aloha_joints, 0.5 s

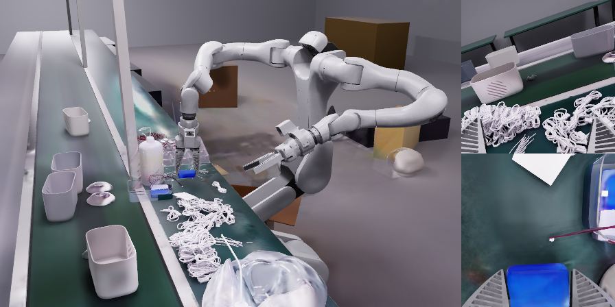R joints 8 -32 -105 -102 46 -76 38, 492 -129 55, 5 -7 -100, 98 -19 6, 72. L joints 167 44 -24 -165 -26 20 34, 367 265 200, 93 1 -36, -10 -95 -30, 119. Camera 959 1686 819, -32 -88 -34, -94 34 0
[2.918, 0.770, -0.423, -2.887, -0.461, 0.345, 0.596, 0.99, 0.136, -0.566, -1.825, -1.779, 0.807, -1.329, 0.664, 0.60]

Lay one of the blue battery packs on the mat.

[2.918, 0.770, -0.423, -2.887, -0.461, 0.345, 0.596, 0.99, 0.133, -0.566, -1.873, -1.780, 0.914, -1.289, 0.538, 0.50]
